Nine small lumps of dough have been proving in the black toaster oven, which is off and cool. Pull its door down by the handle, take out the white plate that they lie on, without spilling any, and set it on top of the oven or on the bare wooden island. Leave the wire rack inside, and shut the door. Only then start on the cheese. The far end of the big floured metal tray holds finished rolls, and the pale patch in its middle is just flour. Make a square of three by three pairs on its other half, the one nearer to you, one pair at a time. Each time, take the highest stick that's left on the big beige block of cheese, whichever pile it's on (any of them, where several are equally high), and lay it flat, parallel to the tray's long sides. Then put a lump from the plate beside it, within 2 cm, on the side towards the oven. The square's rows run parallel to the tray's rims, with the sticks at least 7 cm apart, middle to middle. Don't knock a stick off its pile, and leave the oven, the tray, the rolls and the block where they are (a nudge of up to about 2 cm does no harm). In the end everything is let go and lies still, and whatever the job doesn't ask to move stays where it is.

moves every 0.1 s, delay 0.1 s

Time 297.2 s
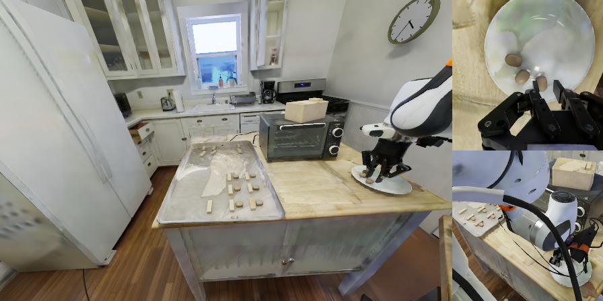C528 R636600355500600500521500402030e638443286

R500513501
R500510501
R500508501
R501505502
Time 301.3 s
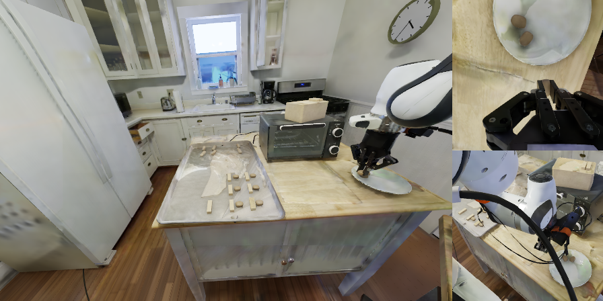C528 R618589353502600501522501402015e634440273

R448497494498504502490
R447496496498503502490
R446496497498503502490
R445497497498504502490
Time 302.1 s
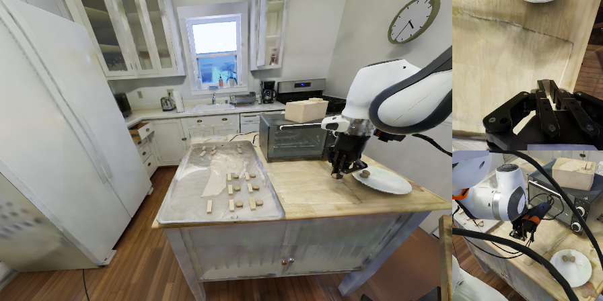C528 R589588348501600503517503401015e629441273

R442502498496503501490
R443502498497503501490
R443503498497502500490
R443503498497502500490
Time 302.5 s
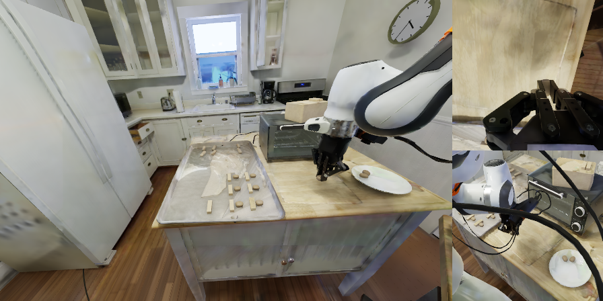C528 R576587346500600503514503401015e626442276

R443503498497502500490
R442503498497502500490
R442503497496502500490
R442503497496503500490
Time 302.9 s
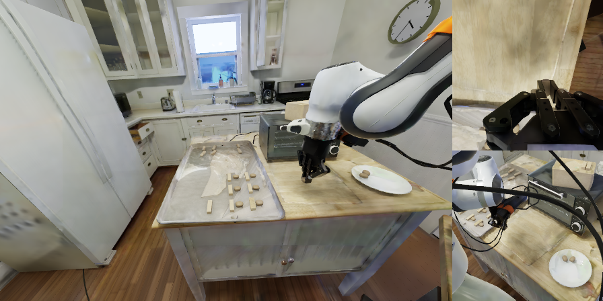C528 R559587344500600503512503401014e622443282

R442503497496503500490
R441504497497502500490
R442504497497502499490
R441505496497502499490
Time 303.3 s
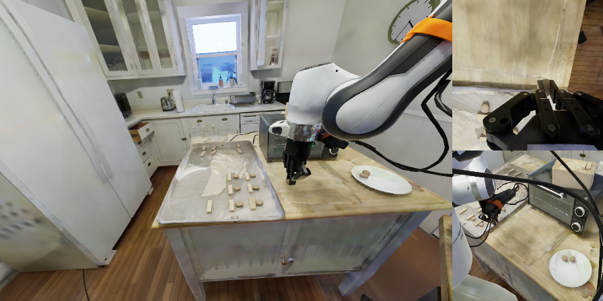C528 R545587342500600503510503401014e618446287

R441505496497503499490
R441505496497503500490
R442505497496503500490
R442505497496502499490
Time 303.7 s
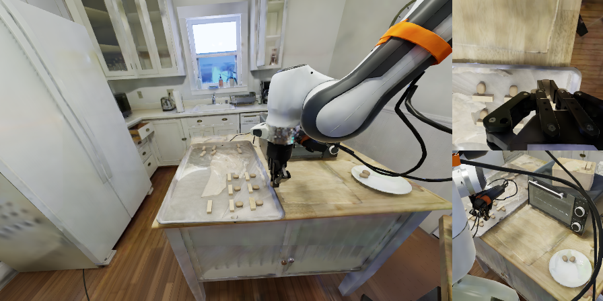C528 R530587340500600503508503400014e612450293

R442505497497502499490
R441505497497503499490
R441506497497503499490
R442507497497503499490
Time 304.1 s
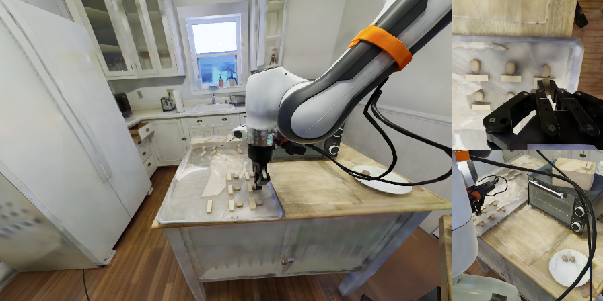C528 R515587338500600502506502400014e605454297

R443507498497503499490
R443508499497503499490
R444508499498503499490
R445514499498502499490
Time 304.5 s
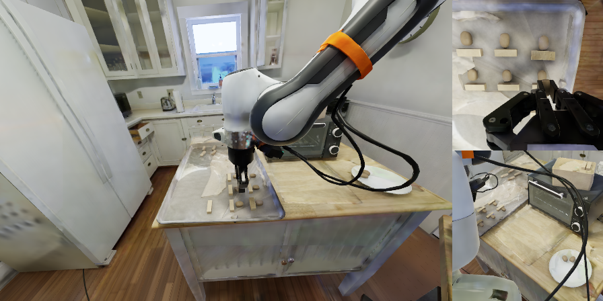C528 R500587336499600502504502400014e597461300

R447521499498502499490
R451525499497502498490
R463522502497502498490
R475526504498502498490
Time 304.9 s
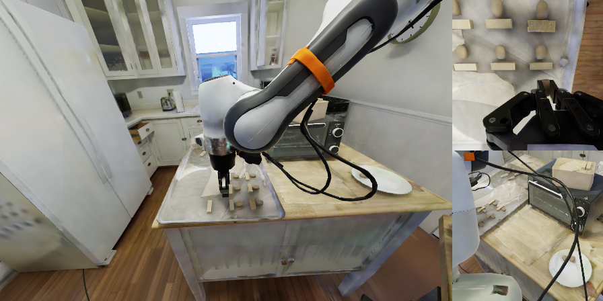C528 R489590334499600502504502400014e590467302

R484526505
R490527505
R491524503
R491521503
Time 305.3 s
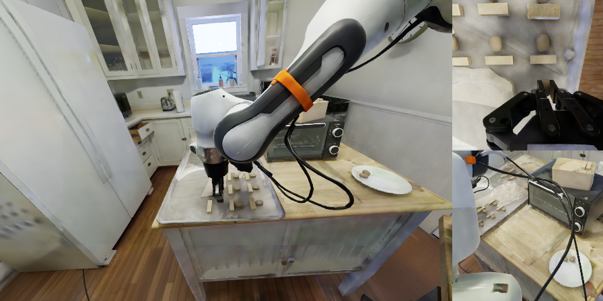C528 R486597335501600502503502400014e585473304

R491518502
R491517502
R491516502
R491516502
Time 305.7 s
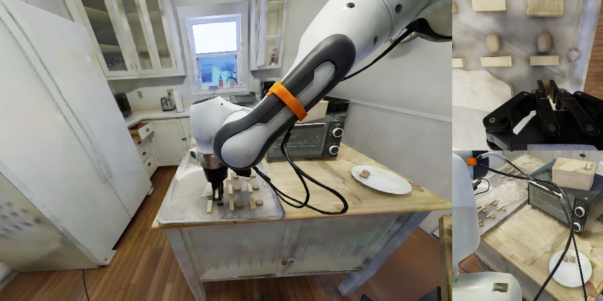C528 R485601334502600501503501400014e584476305

R491516502
R492513502
R492510503
R493508503
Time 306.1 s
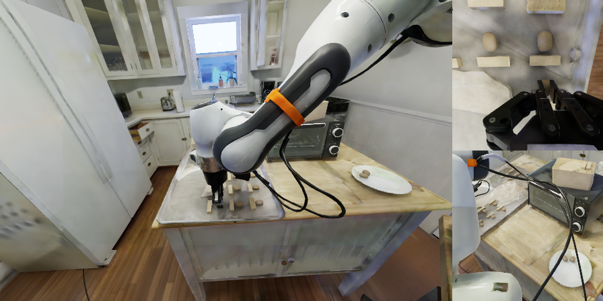C528 R485603334502600501503501400014e583477305

R493506503
R493506502
R493506502
R494506501
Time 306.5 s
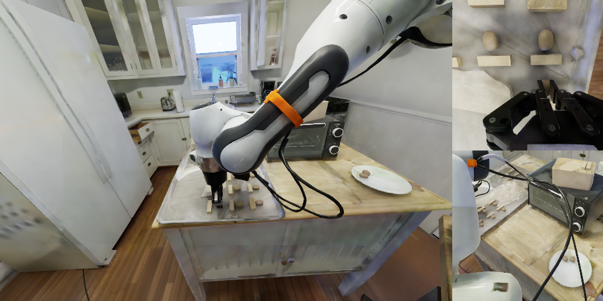C528 R484603335501600501503501400014e583478306

R496505501
R498503500
hold
hold
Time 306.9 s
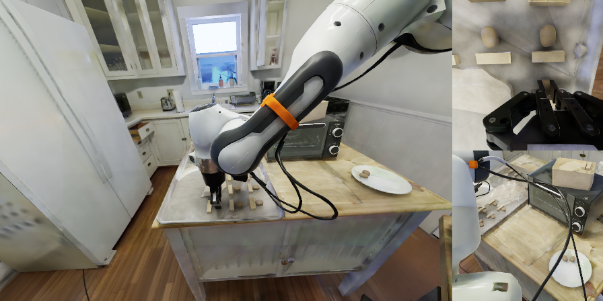C528 R483604335501600501502501400014e582479306

hold
hold
R501500499499500500540
R501501499499500500540
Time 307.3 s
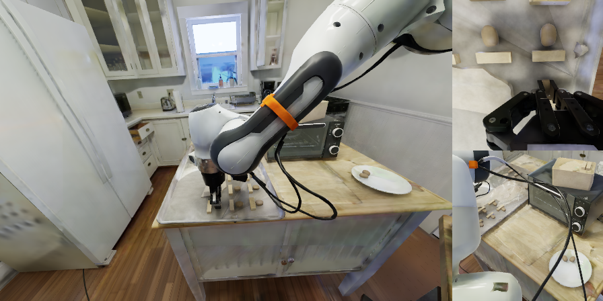C528 R483604335501600501502501400015e582480306

R501500499499500500540
R501500499499500500540
R500498500499500500533
R500497500499500500524
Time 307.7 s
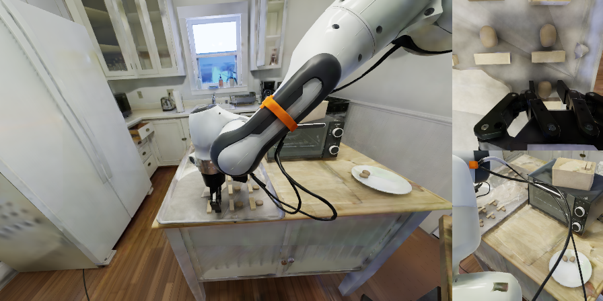C528 R483605335501600501502500400050e582480306

R500498500499500500515
R501498499499500500506
R502499499
R502499499
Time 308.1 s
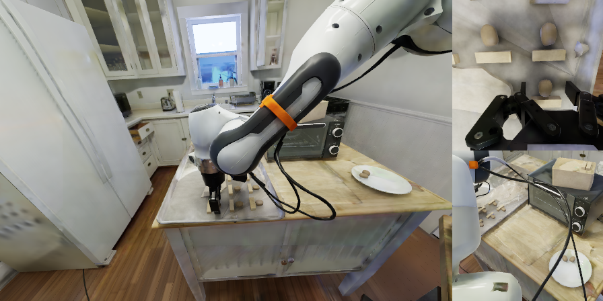C528 R482605335501600500502500400065e582480306

R502499499
R502499499
R502499499
R502499500
hold
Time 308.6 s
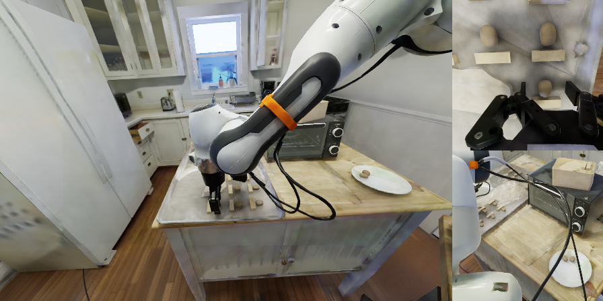C528 R483605335501600500502500400065e582480306

R503477501
R504456501
R513439509500498500500
R522430517501497500500
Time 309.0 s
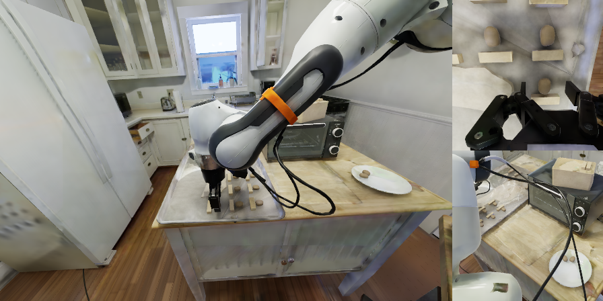C528 R483597336501600499502499400065e585476306

R536437526501496500500
R548448531501496500500
R551462530501496500500
R549470526501496499500
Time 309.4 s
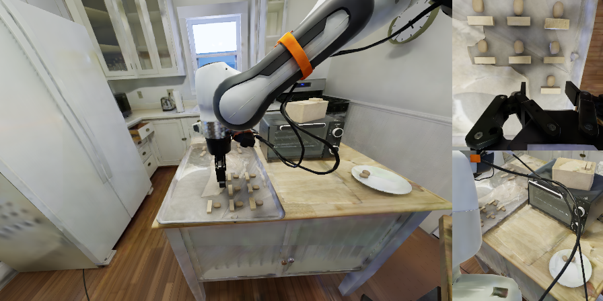C528 R492580346500600499506499400065e593467305

R543475521501496499500
R539476519501497500500
R538475519501497500500
R538474520501497500500
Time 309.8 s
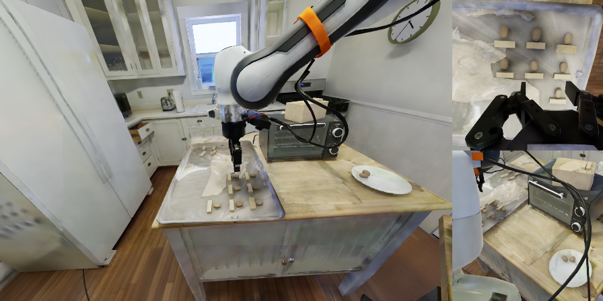C528 R503573355500600499510499400065e601461304

R538473521501497500500
R538473521501497500500
R537474521501497500500
R536474521501497500500
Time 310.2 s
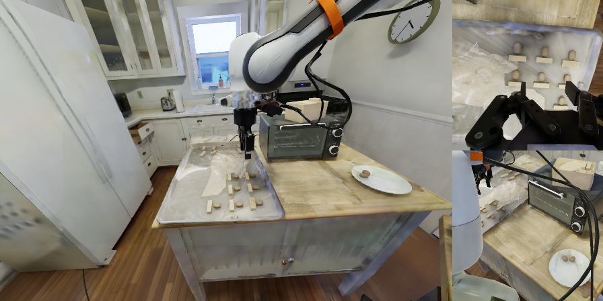C528 R513565363501600499513499401065e607456303

R536474521501497500500
R535474521501497500500
R536474522501497500500
R536473523501496500500
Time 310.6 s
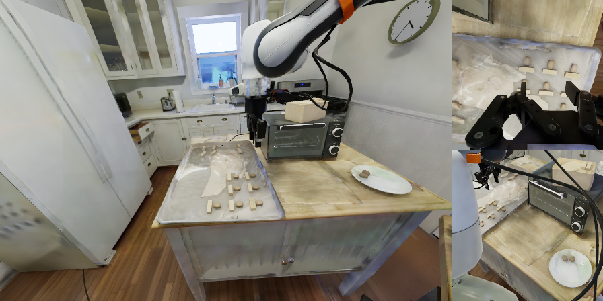C528 R523558370501600499516499401065e612453301

R535474523501497500500
R535474523502497500500
R534474524502497500500
R534474525502497500500
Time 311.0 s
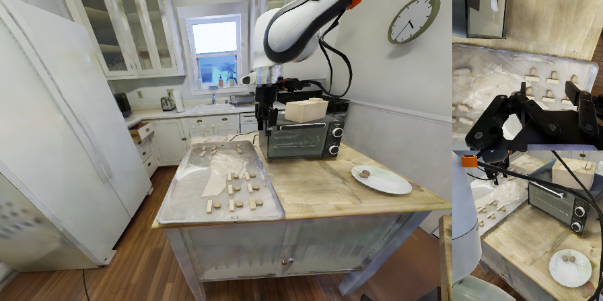C528 R533551378501600499520499402065e616451299

R534473526501497501500
R534472527
R532472528501497501500
R532472529
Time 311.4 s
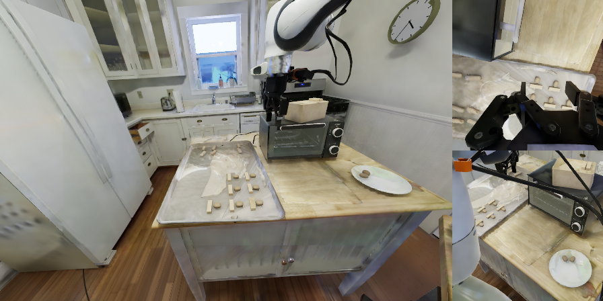C528 R544544385501600499523499403065e620449298

R532473529501497500500
R531474529
R532475529501497500500
R533476530
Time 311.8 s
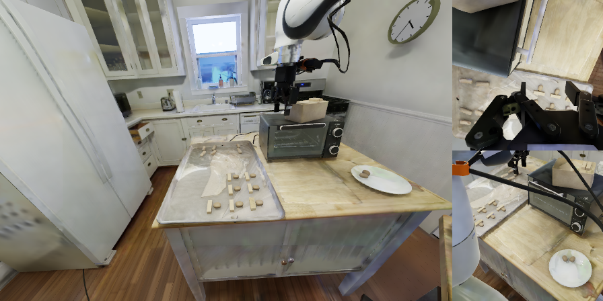C528 R554537393501600499526499404065e622449298

R533477530501497501500
R534479531
R535481532501497501500
R535483532
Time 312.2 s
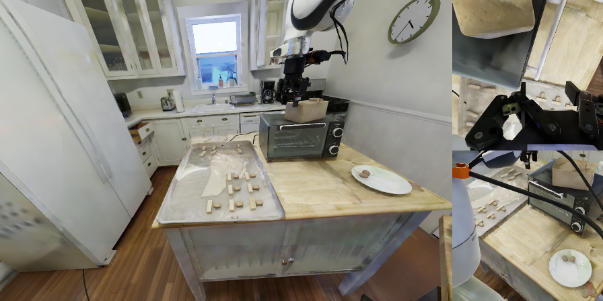C528 R563532400501600499529499404065e625449299

R535486532501497501500
R534489533
R534492534500498501500
R534495535500498501500
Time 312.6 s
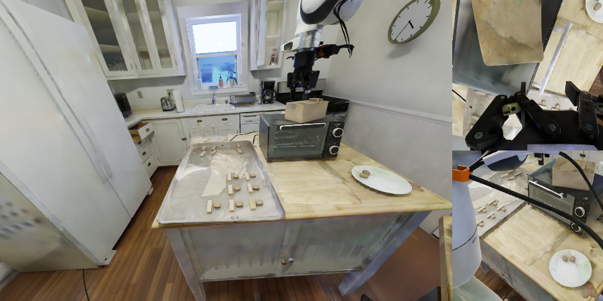C528 R576527409501600500533500406065e627449301

R535497537500497501500
R535498537
R536499537500497500500
R536500537
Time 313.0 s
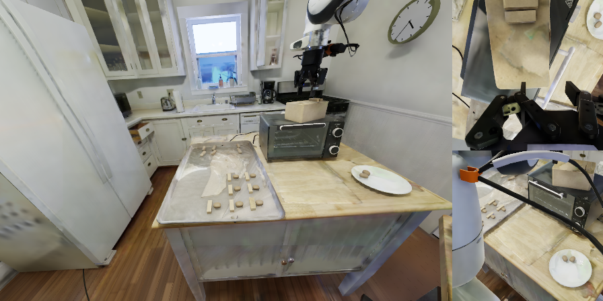C528 R588526417500600499536499407065e630451305

R534500536501498500500
R525501529
R522501526
R519501523
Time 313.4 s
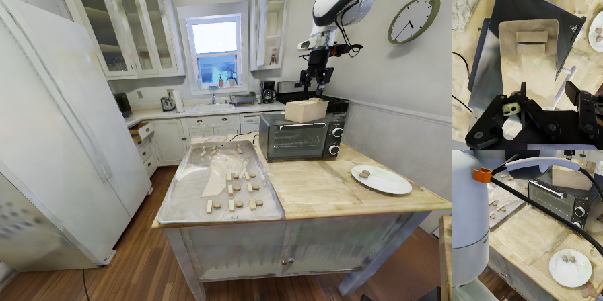C528 R597526424499600499538499407065e632454309

R518500522
R517500521
R516501519
R514501517
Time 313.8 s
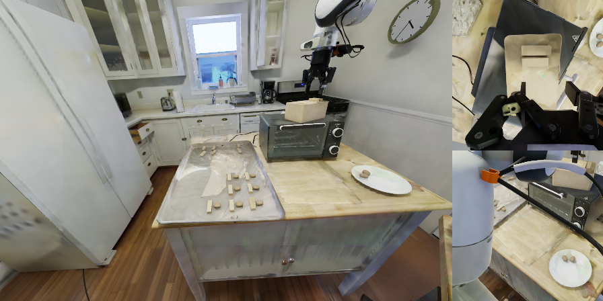C528 R601525427499600499538500408065e632455312

R513501516
R512501515
R512501515
R512502515
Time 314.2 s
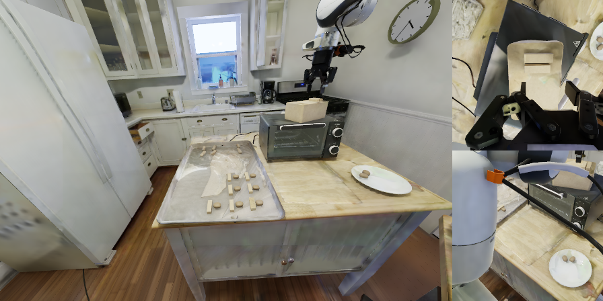C528 R603525429499600499538500408065e633456313

R510502513
R508502512
R507502510
R506501509
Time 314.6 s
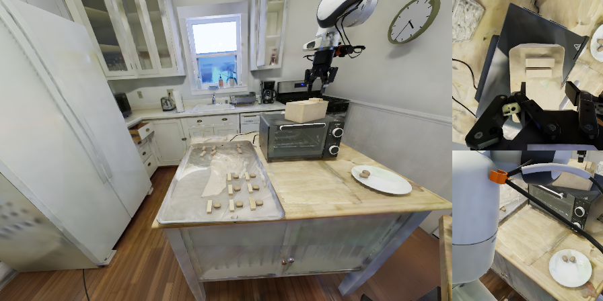C528 R604525430498600499538500408065e633457314

R506501509
R506501509
R506502508
R504502506
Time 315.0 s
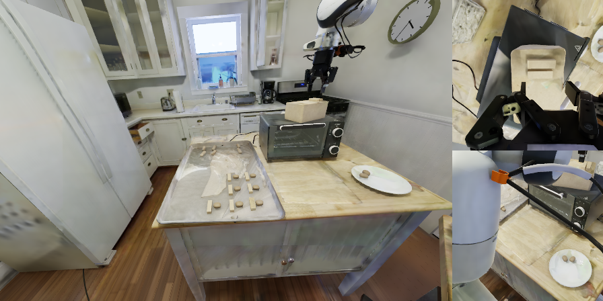C528 R605525432499600500538500408065e633458315

R502501503
hold
hold
R498499499
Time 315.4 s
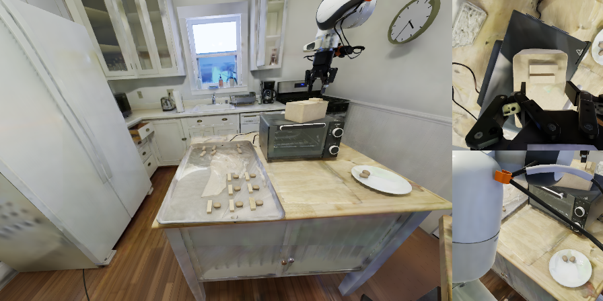C528 R606526433500600500538500408065e633458316

hold
hold
hold
hold
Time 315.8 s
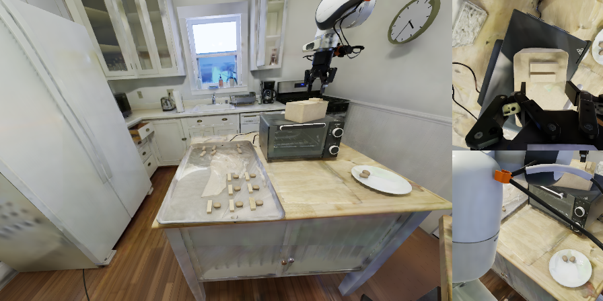C528 R605526433500600500538500408065e633458316

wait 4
R500507499
R500513499
R500518499
R500520500
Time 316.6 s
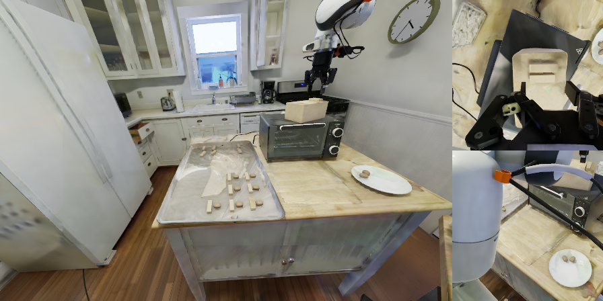C528 R606527432501600499538499407065e633458316

R500519502
R500517503
R500515503
R499514503
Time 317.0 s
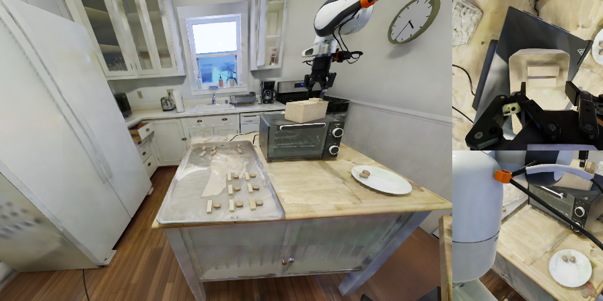C528 R606532432501600498538498407065e633459316

R499513503
R499511503
R500508503
R500506503
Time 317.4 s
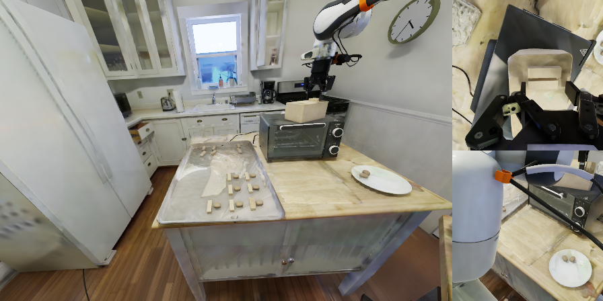C528 R606534432501600498538498407065e633459316

R500505503
R500504503
R500504502
R501502501
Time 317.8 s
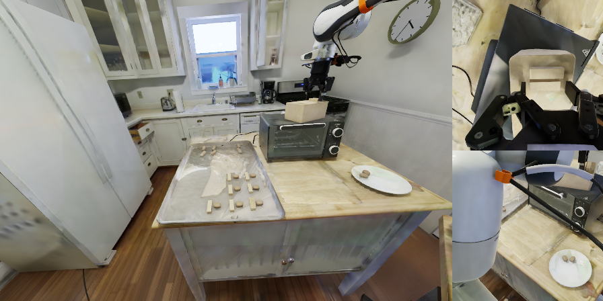C528 R605535433501600500538500407065e633459316

hold
hold
R501498499
R500498498
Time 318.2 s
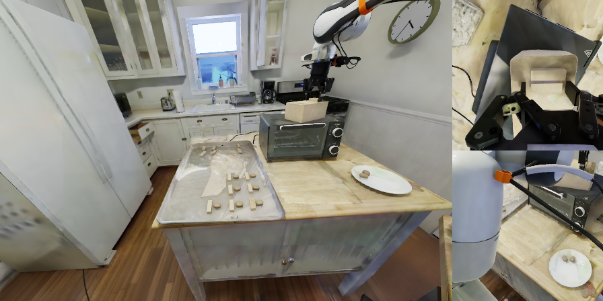C528 R606536433500600500538500407065e633459316

R500498498
R499498498
R499499498
R499499498
hold
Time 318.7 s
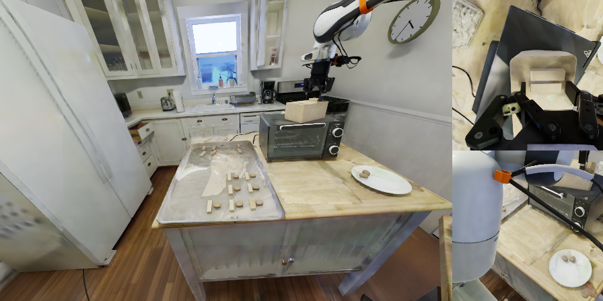C528 R606535433501600500538500407065e633458316

hold
hold
hold
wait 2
R500500501500500500460
